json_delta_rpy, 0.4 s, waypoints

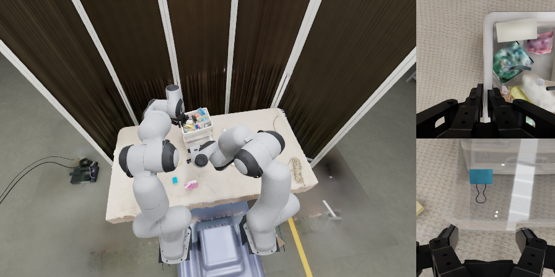R 441 99 78, 51 13 -85, 24 -97 0, 63. L 622 182 226, 0 1 -100, 25 -97 -1, 5. Camera -195 40 1248, 56 -3 -83, -8 -100 -2

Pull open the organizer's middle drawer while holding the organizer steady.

{"right": {"position": {"x": 1.0, "y": 1.3, "z": 1.0}, "rotation": {"roll": 0.2, "pitch": -0.2, "yaw": 0.0}, "grip": 1.00}, "left": {"rotation": {"roll": -0.3, "pitch": 0.0, "yaw": 0.1}, "grip": 0.00}}
